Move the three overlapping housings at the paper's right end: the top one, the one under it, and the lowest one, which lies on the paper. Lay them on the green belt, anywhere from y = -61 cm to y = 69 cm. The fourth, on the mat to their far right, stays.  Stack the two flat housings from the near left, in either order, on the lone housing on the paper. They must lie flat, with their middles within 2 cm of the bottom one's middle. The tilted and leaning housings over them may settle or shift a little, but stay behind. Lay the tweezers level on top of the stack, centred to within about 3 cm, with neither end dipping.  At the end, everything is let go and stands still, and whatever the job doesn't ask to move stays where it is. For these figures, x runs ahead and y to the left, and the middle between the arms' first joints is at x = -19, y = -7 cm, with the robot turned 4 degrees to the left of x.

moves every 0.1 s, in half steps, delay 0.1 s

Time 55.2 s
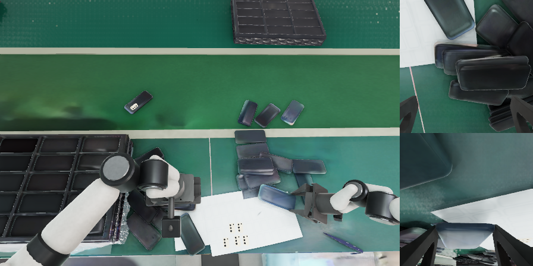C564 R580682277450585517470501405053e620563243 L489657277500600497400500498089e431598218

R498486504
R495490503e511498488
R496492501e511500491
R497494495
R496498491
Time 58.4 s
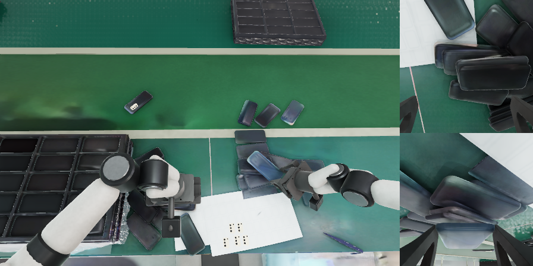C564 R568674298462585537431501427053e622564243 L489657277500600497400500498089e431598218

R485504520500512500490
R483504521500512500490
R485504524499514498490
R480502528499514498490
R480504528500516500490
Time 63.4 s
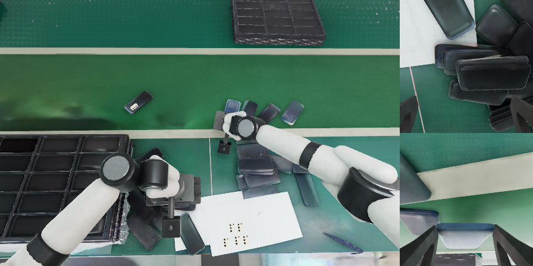C564 R535681352513584552403501522053e579594267 L489657277500600497400500498089e431598218

R496512508
R494510506498502501490
R493510504
R493510504
R494512502
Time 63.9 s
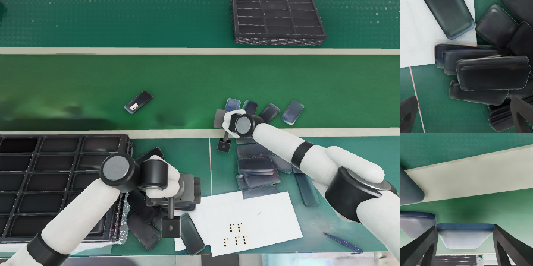C564 R535683355513584552403501523053e573595267 L489657277500600497400500498089e431598218

R496512501
R494512502
R493510500
R493510500e487508499
R493512500
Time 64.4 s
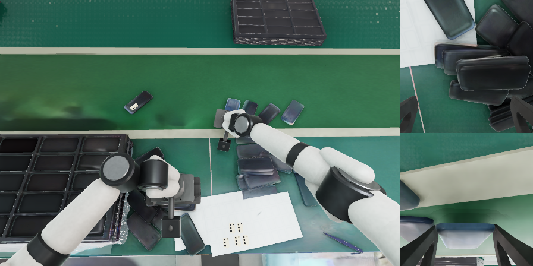C564 R535685357514584552403501523053e570596267 L489657277500600497400500498089e431598218

R497514499
R496516498
R492512498
R491510497
R489508495
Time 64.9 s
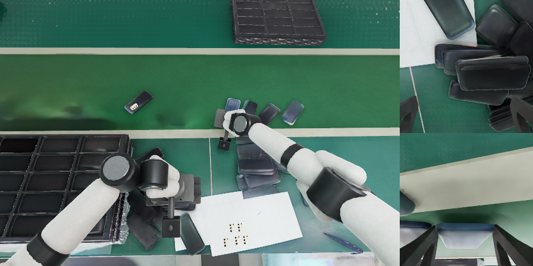C564 R536687358514584552403501523053e566597267 L489657277500600497400500498089e431598218

R494506494
R497504495
R497504495
R497502495
R495502496
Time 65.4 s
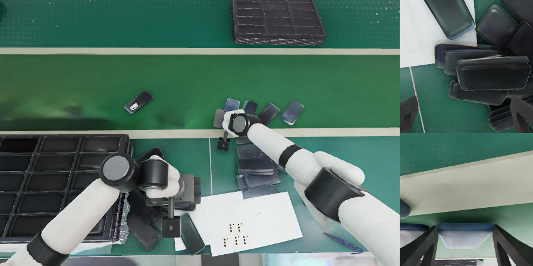C564 R535688358513585552403501523053e565597267 L489657277500600497400500498089e431598218

hold
hold
hold
hold
hold
R500498500500500500518 L498502497500496500475
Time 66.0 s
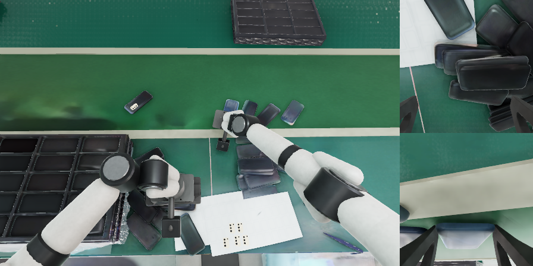C564 R535688358513585551403501523053e565597267 L489657277500600497400500498089e431598218

R502498499500500500518 L493504493500492500475
R503486498500500500514 L493506490500492500487e488456493
R504474499 L492506488500494500500e489448498
R511464505502500499500 L490502492499494503500
R517470508 L490498499
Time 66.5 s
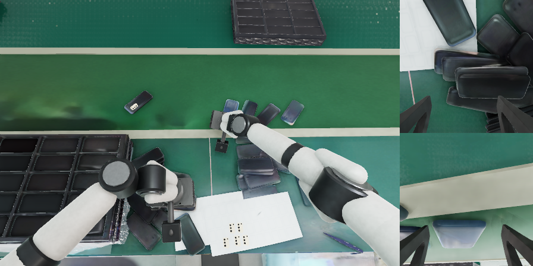C564 R533686356511586550402500522070e568596267 L488658275502600496400501493063e429592217

R521478498501498497500 L495502496501496502500e496470501
R523482487498494497500 L495502496503496501500e494462499
R524478486498494497500 L492502496501496502500
R530478487497494495500 L492500496501494502500
R529480483497494495500 L494502494
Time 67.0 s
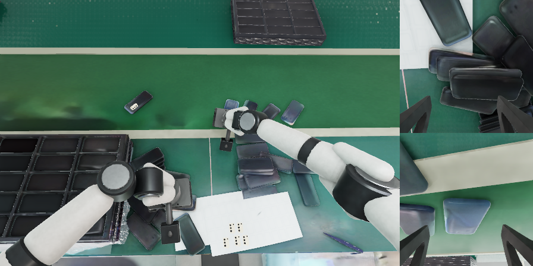C564 R535680354509586550402500517070e577592267 L486659274501600497401501488063e428586216

R525480481498494497500 L494502494501496502500
R525480483496494498500 L494504494500494500500
R528488481495494496500 L496502493500494500500
R530494477497494495500 L493504493
R527500472495492496500 L494504494501496502500
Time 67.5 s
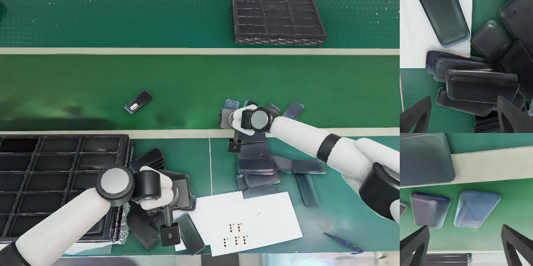C564 R539675350507587548401502511070e585587267 L485659273501600497401501484063e428581215

R528500474496494498500 L494504494501494502500e503468501
R529498476496494498500 L494504494e503468501
R525500473496492498500 L493498500503496501500
R525498473496492498500 L484494513506492501500
R522500476496494498500 L488500501501494502500
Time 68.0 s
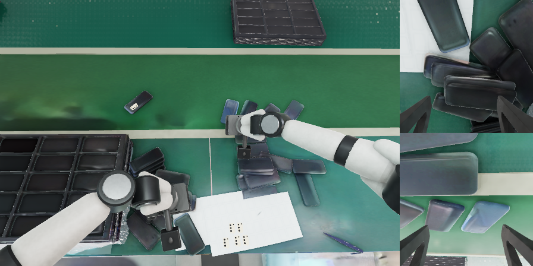C564 R544675344506588547400505504070e593584265 L485660271502600497402501480063e428575215

R523500477496494498500 L493502497501496502500
R523502473496494498500 L497504495500494500500
R524502472494494499500 L494504492
R524502472494494499500 L494504492500494500500
R525500473496492498500 L496504491
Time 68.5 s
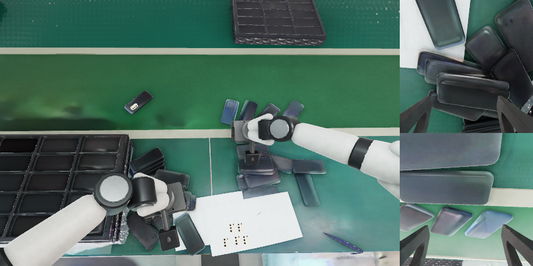C564 R548674339504589545400506498070e598581263 L483661271501600498403501475063e428572215

R523502470496492498500 L496504491500496500500
R524502472496492498500 L494504492501494502500
R524502474496494498500 L496502493
R525502476496494498500 L496502493498496501500
R524500474496494498500 L496504493500494500500
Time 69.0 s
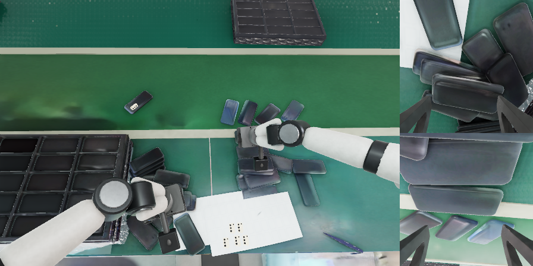C564 R552675333502591542401507492070e603578261 L482661270500600499404500471063e429568214

R524500472496492498500 L494506492500494500500
R526502471496492498500e526492485 L493502493500496500500
R527502472496492498500e526494485 L494500499501496502500
R528504469495494496500 L496502493500494500500
R525504469494494499500 L496502493
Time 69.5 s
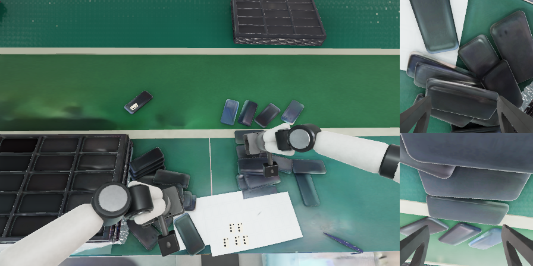C564 R557674328501592540402508485070e607576259 L480663268501600497406500466063e429566213

R520504472494494499500 L496500498503496501500
R524502474496494498500 L496500498501496502500
R523500473498492497500 L498500497500496500500
R523502470496492498500 L494500499503494501500
R526502471496492498500 L494502494502494499500
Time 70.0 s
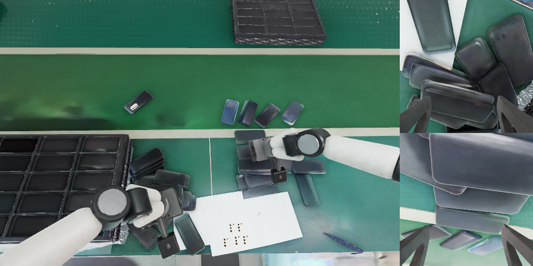C564 R561674322500593538403508479070e611574256 L479664267501600498407500462063e429564213

R526500471496494498500 L494500494501494502500
R525500469495494496500 L493500497e508494487
R523502470496492498500 L495502496501496502500
R521502474496492498500 L493496512506496501500
R523502473494494499500 L492494510504496499500
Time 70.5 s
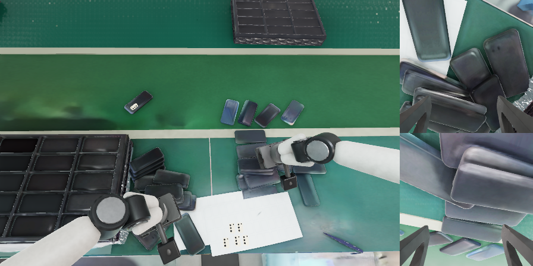C564 R565674317499593536404509473070e614571254 L479665263501600496409500458063e430563211

R523500473494494499500 L493500500502494499500
R525500469496494498500 L492502498501494502500
R527502468496492498500 L492504496501494502500
R524502467496492498500 L493504493500494500500
R526500471496494498500 L494502492500494500500
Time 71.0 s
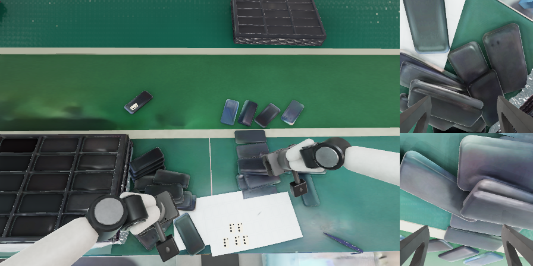C564 R569674311497594533406509466070e616569251 L477665265501600499411500454063e430561211

R523500470494494499500 L497502492e512494489
R521502474496494498500 L498502494500496500500e512496489
R522502471496494498500 L493496512506496501500
R520500469494492499500 L496490522508496502500
R525500469494494499500 L496498505
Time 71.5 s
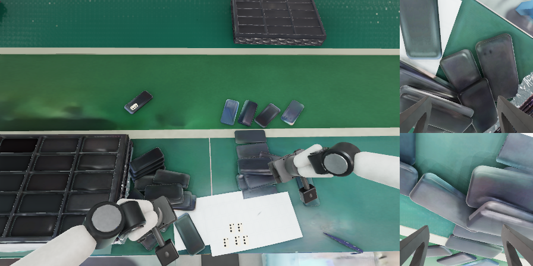C564 R574674305497595530409509460070e619566248 L475666262501600498414499449063e432560208

R526500471496494498500 L494502499500494500500
R523502466496492498500 L496504493500494500500
R521502467496492498500 L493504493500494500500
R522500468494494499500 L494504492500494500500
R520500472494496499500 L496502493
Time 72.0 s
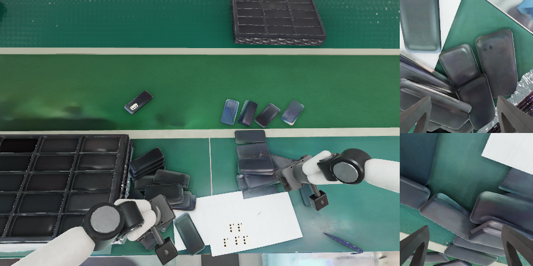C564 R579674299496596527412510453070e621564245 L474666263500600499416500446063e432559208

R522500471496494498500 L499504491499494498500
R520500469496492498500 L499504491499494498500
R524502467494494499500e515496480 L496504491500494500500e510492493
R523500470494494499500e515496480 L498504489500494500500e512490492
R524502464494494499500 L493498507504494499500
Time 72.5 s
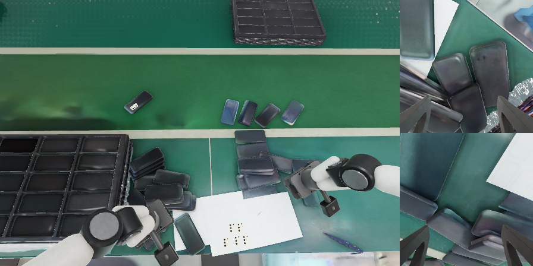C564 R584674294496597524415510448070e623562241 L474668258501600496419498441063e432558207

R520502465494494499500 L492492524508496502500
R520502465494494499500 L494498509506496501500
R519502471496494498500 L494504499501496502500
R520500472496494498500 L493504497500494500500
R519500471494494499500 L493504493500494500500
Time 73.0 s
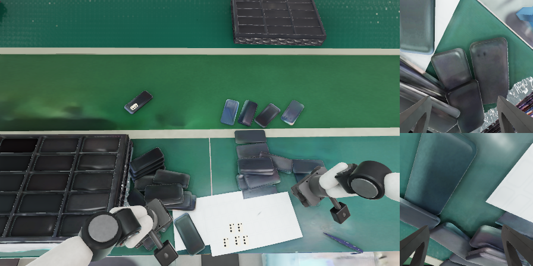C564 R588674288496598522419510442070e625560238 L473667260501600500421500439063e433557206

R521500467494494499500 L492504491500494500500
R521500467494494499500 L492504491500494500500
R521500467494494499500 L493504493500492500500
R522500468496494498500 L494506492500492500500
R521500467496494498500 L496506491499494498500
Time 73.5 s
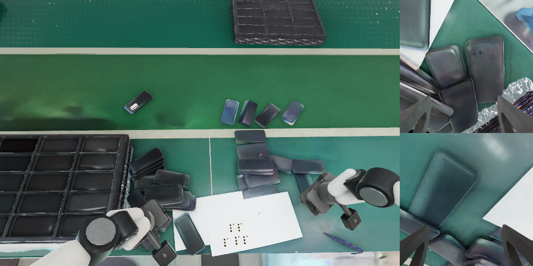C564 R592674283496598518423509437070e626558235 L470668259500600501424500435063e433557205

R518500469496494501500 L498504489499494498500
R517498472496494501500 L496504491499494498500
R519498471496494501500 L495506489500494500500
R518500469496494501500 L498508489500494500500
R518500469497494499500 L497508488497494499500
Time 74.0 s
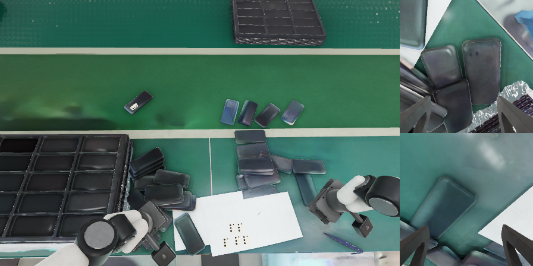C564 R597674277496599515427508432070e628556231 L469669258500600501427500432063e434556204

R516498470497494499500 L499506491499494498500
R516498470496494501500 L496506491500494500500
R517498472496494501500 L495506489500492500500
R514500474 L496506491499494498500
R513500472497496499500e512500478 L500506493499494498500
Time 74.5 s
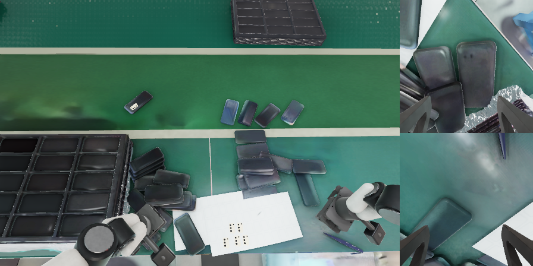C564 R602674271497599512432507427070e629555228 L468670257499600501430500428063e434556204

R514500471497494499500 L498506489499494498500
R519504463493494500500 L496508491499494498500e509494499
R518502466496494501500 L493508490500494500500
R519502463496494501500 L491500508504494502500
R518500469496494501500 L499496517506496501500
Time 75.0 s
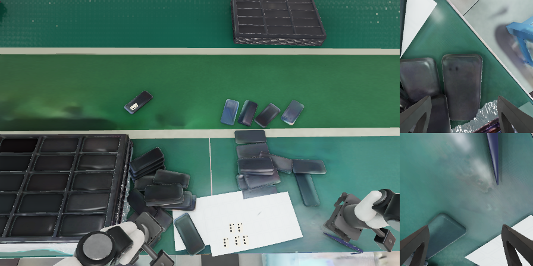C564 R606675266498600510436506423070e630554224 L467673251500600497434498425063e434556203

R513500472496494501500 L499504503502496499500
R512500475 L502504499
R515502473497496499500 L502506499501496497500
R514504471496494501500 L499506498
R512504471497494502500 L498508497
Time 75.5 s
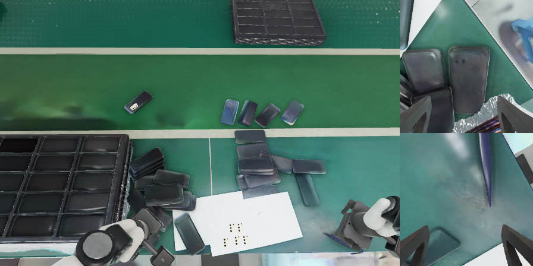C564 R610675260499600506441505419070e631553221 L467673254500600500436500423063e434556203

R514504474498496501500 L499508498500496500500
R515504476497496499500 L497510499
R512504478e494492499 L501510497
R511504481498496501500e494492502 L499508496
R510502486497496499500 L499508496
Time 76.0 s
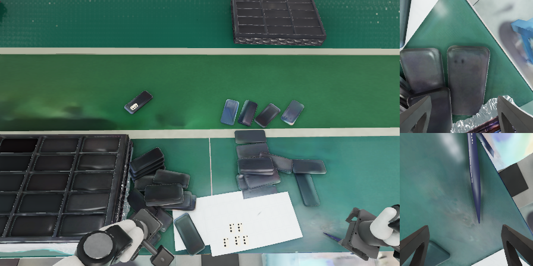C564 R614676254499600504445503417070e631552219 L466674254500600501437500422063e434557204

R503502491 L499508496
R505502489498496501500 L499508496
R507502486 L501506497500498500500
R509504484 L499508496
R507502488498500501500 L501510494
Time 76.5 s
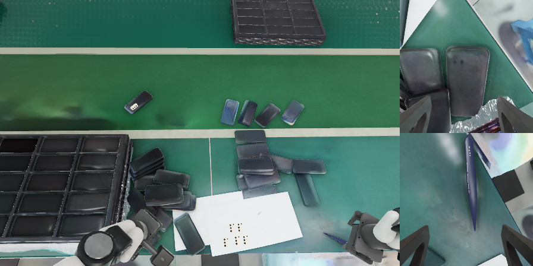C564 R615677252499600503448502415070e630552219 L466675254500600501438500422063e434557204

R507502486497498499500 L501510494
R506504484 L498510497500498500500
R507504486 L498508497
R507504486498498501500 L499510496e506500508
R509504484e495494503 L501510497499498498500e507500510
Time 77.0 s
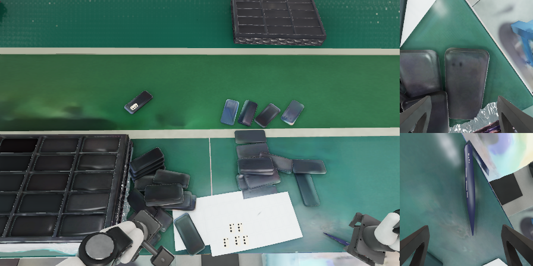C564 R616677251500600502450502414070e630552219 L466676253500600501439501421063e434558204

R509504484497498499500e493494504 L499500513
R506502491 L501494526507500500500
R503502493 L499504506
R504500495 L499504503
R504502492 L498504501
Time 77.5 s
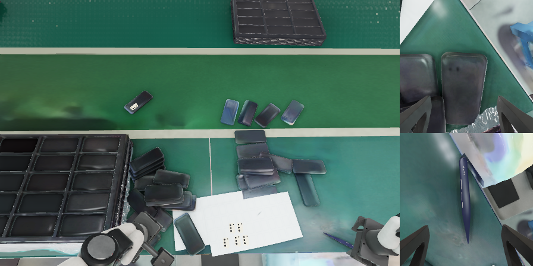C564 R618678248500600501451501413070e630551220 L466678252500600500439500421063e435558206

R503502493
R501500494
R501500494
R501502494
R499502496
R501500497
hold
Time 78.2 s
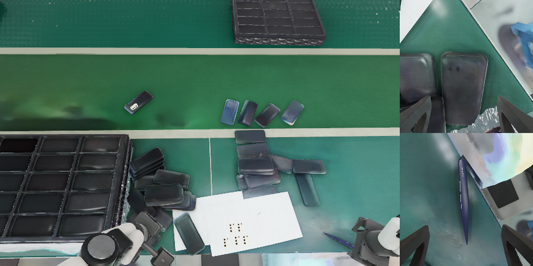C564 R618678248500600501451500413070e630551219 L466678253501600500439501421063e434558206

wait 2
L509512492500506500500
L518522483500512500500
L516518484498510501500
L511520488
L505522497500504500500
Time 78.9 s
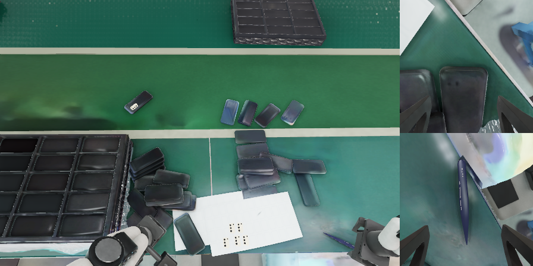C564 R618678248500600501451500413070e630551219 L468681251501600500436501423063e434560208

L505526489
L506520491500504500500
L507516493
L504508495
L499508496
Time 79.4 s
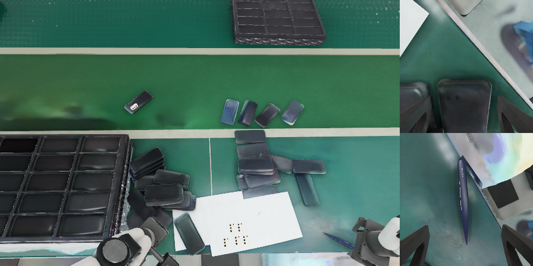C564 R618678248500600501451500413070e630551219 L469686250500600501434501425063e434563211

L499508496
L501512497
L502512499
L501510497
L500506500
